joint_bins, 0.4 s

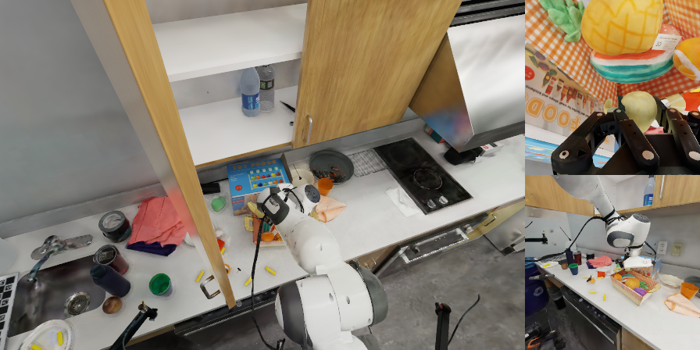R joints 4 24 -4 -113 49 148 -91, 679 52 144, 32 39 -87, -79 61 -2, 40. Camera 91 159 1174, 62 -9 -78, -15 -99 0

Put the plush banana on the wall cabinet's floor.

128 76 127 105 124 113 144 0
